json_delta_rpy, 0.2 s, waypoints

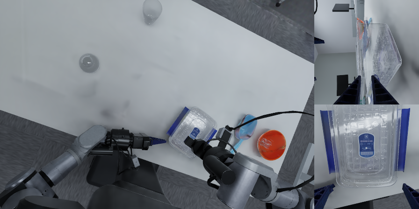R 217 -153 178, 11 -2 -99, -23 -97 -1, 103. L 170 -46 74, 24 -96 -13, -5 12 -99, 17. Camera 278 172 852, 4 -16 -99, 39 -91 16

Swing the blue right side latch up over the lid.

{"right": {"position": {"x": 35.8, "y": -43.6, "z": -26.2}, "rotation": {"roll": 14.2, "pitch": -11.7, "yaw": -3.9}}, "left": {"position": {"x": -0.4, "y": 12.1, "z": 45.6}, "rotation": {"roll": 7.7, "pitch": 1.7, "yaw": 1.2}, "grip": 0.15}}
